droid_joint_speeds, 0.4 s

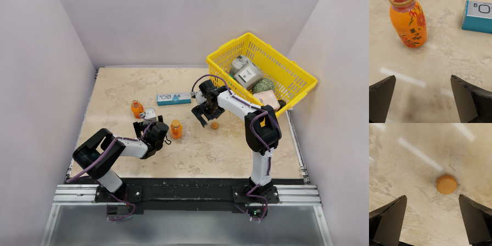R joints 28 115 87 -48 -1 -10, 354 -116 68, 19 14 -97, 62 -79 1, 78. L joints -41 93 28 27 -57 -29, 326 196 66, 87 35 -34, 35 -93 -7, 85. Camera -160 13 972, 48 0 -88, 0 -100 0

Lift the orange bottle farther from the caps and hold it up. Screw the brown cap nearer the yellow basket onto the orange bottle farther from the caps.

[-0.05, 0.27, 0.40, -0.38, 0.04, -0.14, 0.10, -0.02, 0.43, -0.14, 1.06, -0.17, 0.43, 0.00]
